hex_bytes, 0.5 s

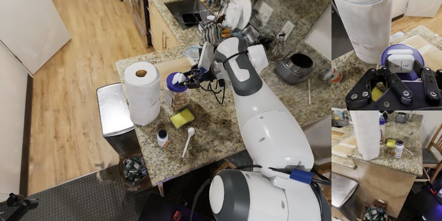R 82 604 549, -75 61 25, 29 -2 96, 58. Camera 804, 0 85 53, 100 0 0

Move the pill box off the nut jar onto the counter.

7FC8007FF7F87FA7FDCD7
